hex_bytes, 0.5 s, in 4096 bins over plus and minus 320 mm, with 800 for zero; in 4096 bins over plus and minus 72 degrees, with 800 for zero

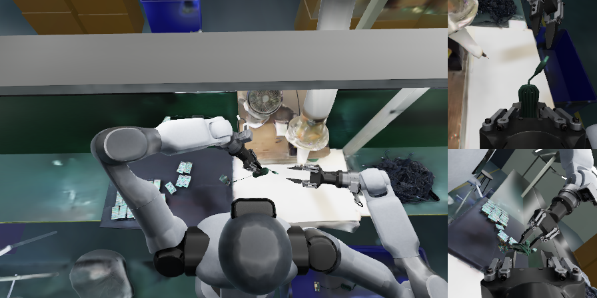R 258 860 325, -94 25 22, 0 -65 76, 44. L 154 915 356, 60 76 -24, -13 -20 -97, 24. Camera 1927, -1 89 45, 100 1 0

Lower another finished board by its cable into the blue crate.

80D7F39268018007FB9968008037FF800800800FFF
